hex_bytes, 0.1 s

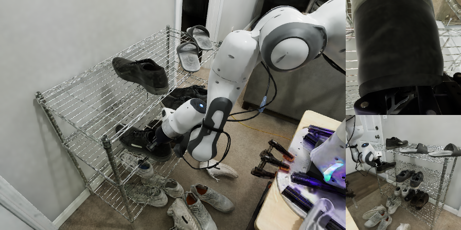R -94 732 554, -57 82 10, -42 -18 -89, 9. Camera 659, 1 69 72, 100 -2 0

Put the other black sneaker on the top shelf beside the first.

8037F8805800800800FEB
